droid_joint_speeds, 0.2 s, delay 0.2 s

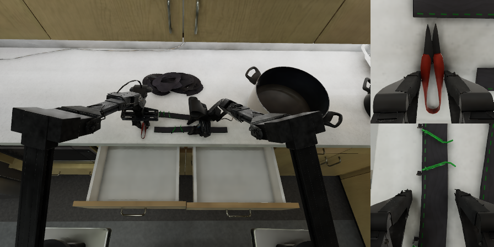R joints 17 61 -17 -128 -50 64, 469 -30 14, -5 62 -79, 100 7 -1, 45. L joints -15 54 -11 1 46 -14, 474 176 15, -1 0 -100, 0 -100 0, 24. Camera 97 -4 766, 46 -1 -89, 1 -100 1

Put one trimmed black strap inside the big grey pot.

[-0.01, 0.01, -0.01, 0.05, -0.01, -0.03, 0.80, 0.00, 0.00, 0.00, 0.00, 0.00, 0.00, 0.69]
